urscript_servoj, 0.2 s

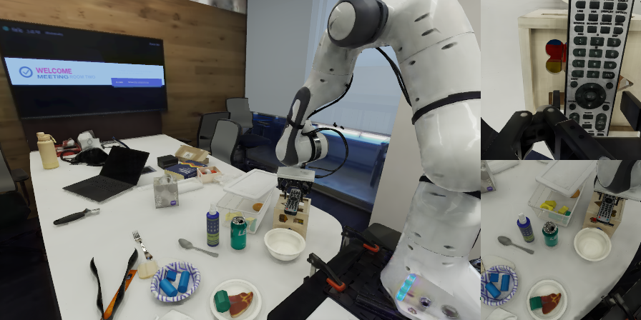R joints 1 28 -18 -137 8 168 38, 478 -176 162, 4 -11 -99, 87 49 -2, 64. Camera -35 584 637, 71 -63 -33, -66 -75 2
servoj([0.0243, 0.4864, -0.3139, -2.3985, 0.1326, 2.9245, 0.6546])
rq_move(69)

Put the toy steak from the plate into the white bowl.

servoj([0.1130, 0.3510, -0.3935, -2.4511, 0.0735, 2.8347, 0.6782])
